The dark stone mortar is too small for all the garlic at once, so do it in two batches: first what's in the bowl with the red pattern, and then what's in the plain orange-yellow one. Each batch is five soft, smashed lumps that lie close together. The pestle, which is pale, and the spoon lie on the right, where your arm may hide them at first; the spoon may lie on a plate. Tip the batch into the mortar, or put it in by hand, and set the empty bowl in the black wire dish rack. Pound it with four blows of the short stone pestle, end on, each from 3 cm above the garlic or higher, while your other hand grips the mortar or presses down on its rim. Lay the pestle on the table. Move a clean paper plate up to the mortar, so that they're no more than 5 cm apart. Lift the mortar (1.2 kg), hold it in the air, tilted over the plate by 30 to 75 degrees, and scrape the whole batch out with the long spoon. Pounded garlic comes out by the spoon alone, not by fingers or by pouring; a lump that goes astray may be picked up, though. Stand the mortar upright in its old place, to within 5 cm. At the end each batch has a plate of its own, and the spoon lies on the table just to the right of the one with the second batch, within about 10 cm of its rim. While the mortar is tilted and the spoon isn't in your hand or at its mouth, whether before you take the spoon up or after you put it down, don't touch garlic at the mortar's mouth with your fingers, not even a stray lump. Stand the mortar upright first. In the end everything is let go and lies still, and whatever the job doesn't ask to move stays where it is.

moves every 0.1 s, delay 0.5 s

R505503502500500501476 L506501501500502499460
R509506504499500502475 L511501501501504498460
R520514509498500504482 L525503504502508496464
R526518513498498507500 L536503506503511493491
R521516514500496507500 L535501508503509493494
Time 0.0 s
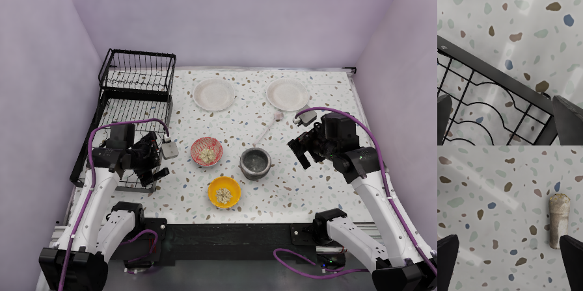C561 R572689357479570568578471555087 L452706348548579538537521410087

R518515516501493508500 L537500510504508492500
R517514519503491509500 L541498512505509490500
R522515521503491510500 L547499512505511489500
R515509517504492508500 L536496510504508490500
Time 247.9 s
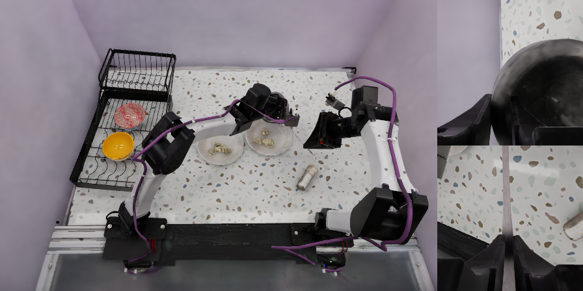C561 R571691358448578534584555502009 L557695409577535554498586448017

R517493497509499504492 L497458474504493489490
R512505507513501499492 L493461461502491490490
R509515514515503495492 L493469453499490492490
R505517515514503494492 L495482460498492493490
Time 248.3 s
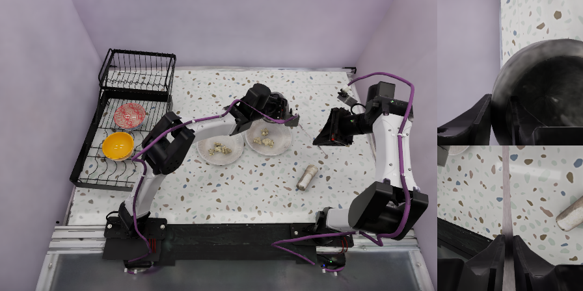C561 R578684358447577536583556502009 L557695409577534554498586448017

R505521524514504491492 L493497462496490495490
R507525533514506488492 L488509465494488497490
R506528532512506488492 L485519471494487500490
R506529535512507486492 L482523470493485501490
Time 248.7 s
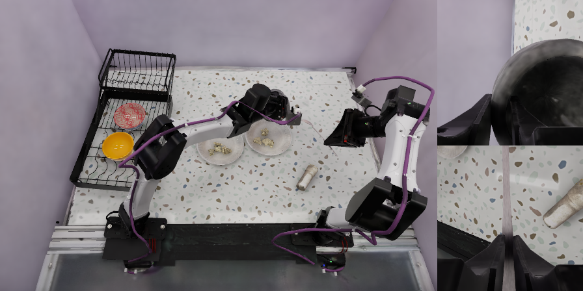C561 R584684357448574542583556504009 L555685402575530559505586450017

R509527539514509484492 L482522468493484500490
R508526538513508484492 L483520468494485499490
R509526539514509484492 L484519464493485499490
R510525542515510483492 L483519463493485499490
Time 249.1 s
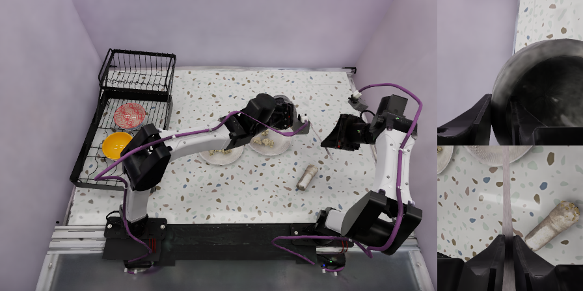C561 R585691360456573552588548507009 L554676388574528561511585448017

R510524540515510484492 L482522467493484500490
R509524541515510484492 L479527466493483501490
R511525542515510484492 L477533465493482503490
R510523540514510485492 L476537468493482504490
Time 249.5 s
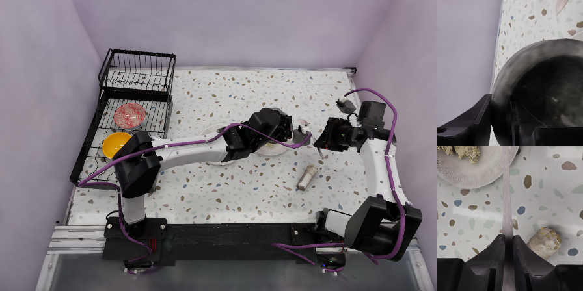C561 R584702367468575558594535508009 L550678377567534566514581444017

R509525537514509486492 L475543467492482506490
R509524537515509487492 L473547467492481507490
R508515531514508490492 L475546479494482507490
R508515526513507492492 L474552485495483508490
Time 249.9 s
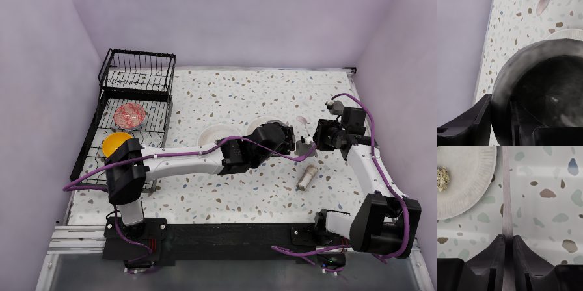C561 R585712374482573566598519506009 L548675364565535568521577440017

R507513524513506494492 L474556490495483508490
R505518520511505496492 L474565498496484508490
R503524515508504497492 L474572503497485509490
R502513513507503499492 L476578508497487509490
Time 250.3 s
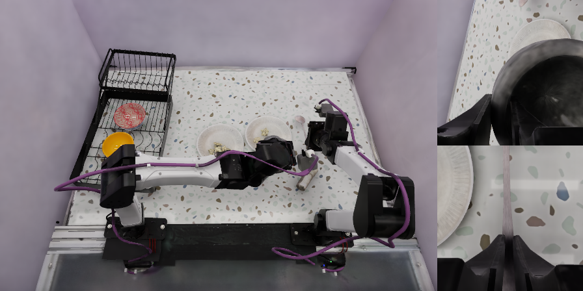C561 R585723381494571570600506503009 L546677351561539569527572436017

R502503511507503499492 L480578510497488508490
R502500506505503500492 L484573513495490505490
R502499505504503500492 L487571517492491503490
R501499505503502500492 L487570521487492503490
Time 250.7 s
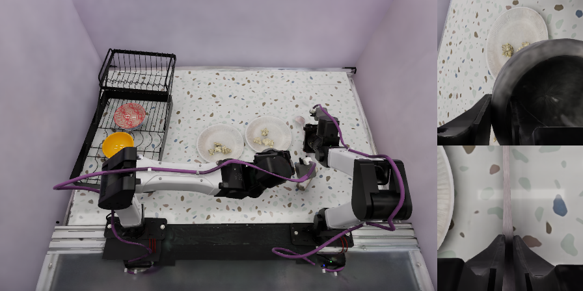C561 R586730384500567574600500500009 L544684346558544568531566431017

R501499504503502500492 L486570522483493503490
R501500503502502500492 L484568521479494503490
R500500502 L484567520475495502490
L484566517472497502490
